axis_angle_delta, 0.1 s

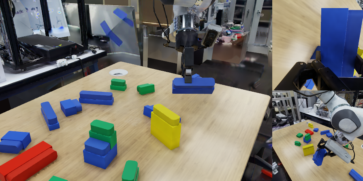R 407 -133 125, -41 45 -79, -47 64 61, 57. Camera 44 475 432, 63 -64 -44, -72 -70 0

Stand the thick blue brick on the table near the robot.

position: -7.0 0.3 -2.9; rotation: 0.87 0.41 -0.29 13.9; gripper: 1.8
